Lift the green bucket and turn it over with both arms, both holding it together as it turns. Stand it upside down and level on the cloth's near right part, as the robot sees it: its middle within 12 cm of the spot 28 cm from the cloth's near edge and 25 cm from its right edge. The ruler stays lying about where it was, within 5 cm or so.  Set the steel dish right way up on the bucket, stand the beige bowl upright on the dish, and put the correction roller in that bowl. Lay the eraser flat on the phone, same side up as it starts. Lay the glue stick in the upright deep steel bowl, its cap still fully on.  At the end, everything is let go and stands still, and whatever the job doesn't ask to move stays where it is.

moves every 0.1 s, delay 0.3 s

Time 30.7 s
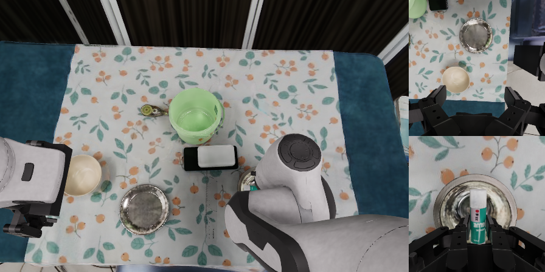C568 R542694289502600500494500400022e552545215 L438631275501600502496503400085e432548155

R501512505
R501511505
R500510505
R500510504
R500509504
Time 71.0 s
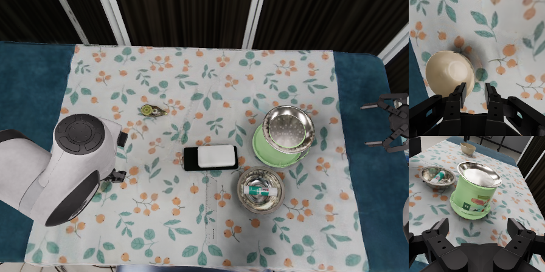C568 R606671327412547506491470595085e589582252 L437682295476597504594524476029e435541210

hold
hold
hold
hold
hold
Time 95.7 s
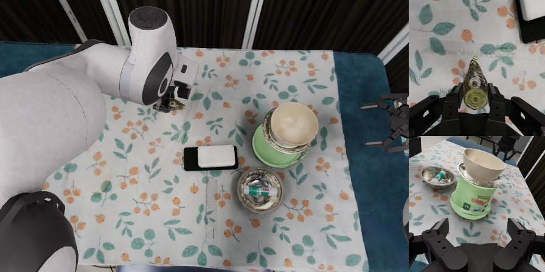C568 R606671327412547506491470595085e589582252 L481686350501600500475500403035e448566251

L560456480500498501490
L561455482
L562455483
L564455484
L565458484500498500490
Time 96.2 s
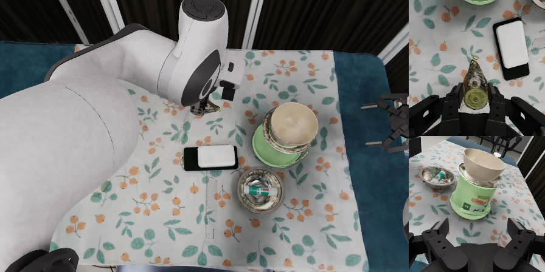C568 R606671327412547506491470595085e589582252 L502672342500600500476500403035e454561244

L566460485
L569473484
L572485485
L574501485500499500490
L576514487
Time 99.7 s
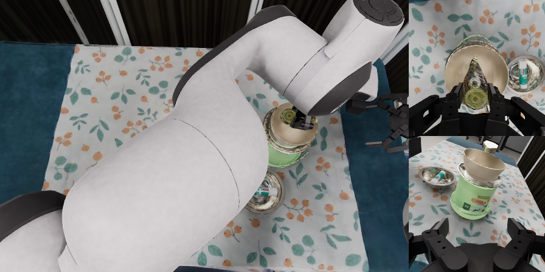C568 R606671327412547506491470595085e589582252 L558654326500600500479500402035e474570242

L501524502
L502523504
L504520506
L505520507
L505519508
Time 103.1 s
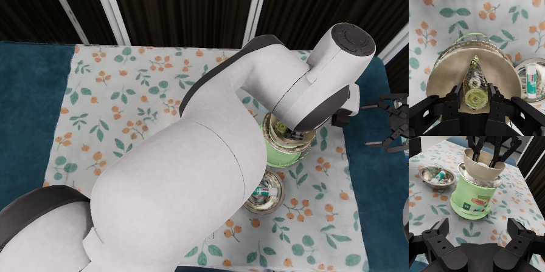C568 R606671327412547506491470595085e589582252 L558670325500600500479500402035e476574244

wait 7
L499494500
L499489500
L499475500
L499463500
L495451497500500500527
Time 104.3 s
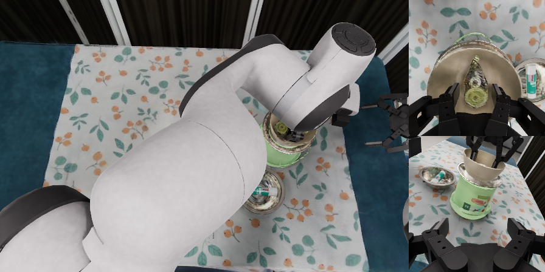C568 R606671327412547506491470595085e589582252 L558669325500600500480500402048e476573244

L491445494500500500527
L483444488500500499535
L476446484500500499522
L476459483499501499509
L477472482
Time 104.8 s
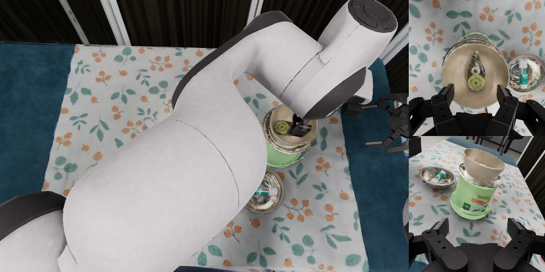C568 R606671327412547506491470595085e589582252 L556655325499600501480500402069e474569241

L485488485498501499500
L492499488497502498500
L497506491497502498500
L499507493497502497500
L500506494497502497500
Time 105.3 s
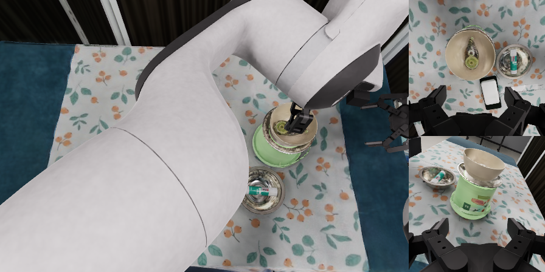C568 R606671327412547506491470595085e589582252 L550639323498600503481502402085e468560236

L501504495498502497500
L502502496498501497500
L502500497
L501499498
hold
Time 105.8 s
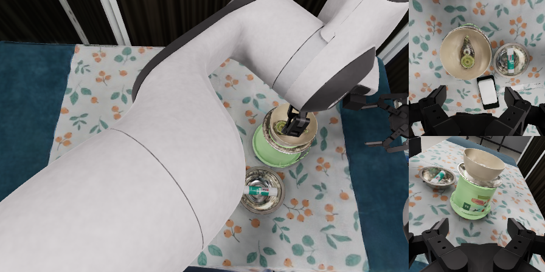C568 R606671327412547506491470595085e589582252 L549641321498600500480500402085e467560235

hold
hold
hold
hold
hold
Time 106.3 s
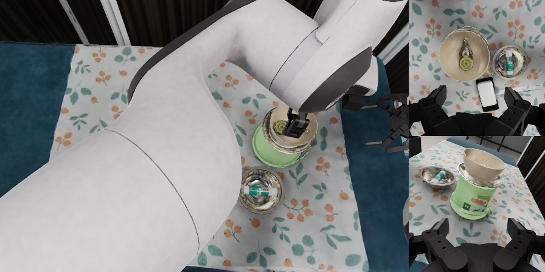C568 R606671327412547506491470595085e589582252 L549640320500600500480500402085e467559235

hold
hold
hold
hold
hold
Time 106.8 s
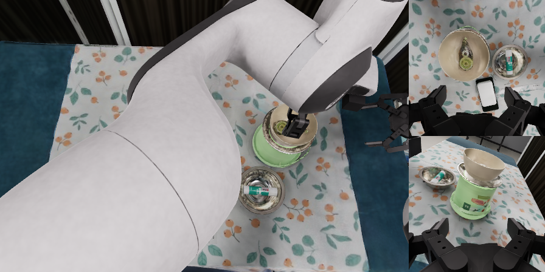C568 R606671327412547506491470595085e589582252 L549640320500600500480500402085e467559234

hold
hold
hold
hold
hold
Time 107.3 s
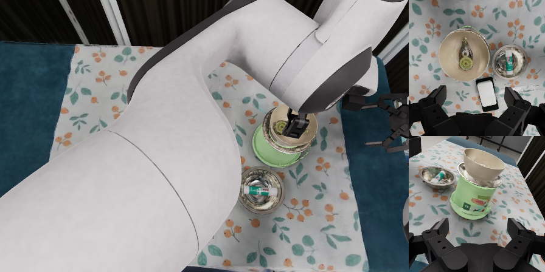C568 R606671327412547506491470595085e589582252 L549640320500600500480500402085e467559234

done
